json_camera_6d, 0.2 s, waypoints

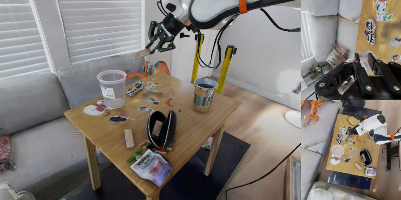R 2 -210 716, -60 47 65, 59 81 -5, 26. Camera 436, 1 -85 -53
{"arm": {"position": [0.002, -0.210, 0.716], "rotation": [0.550, -0.352, 0.757, 0.585, 0.810, -0.048], "gripper": 0.026}}

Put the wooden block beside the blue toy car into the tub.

{"arm": {"position": [-0.055, -0.213, 0.666], "rotation": [0.228, -0.725, 0.649, 0.810, 0.511, 0.286], "gripper": 0.013}}
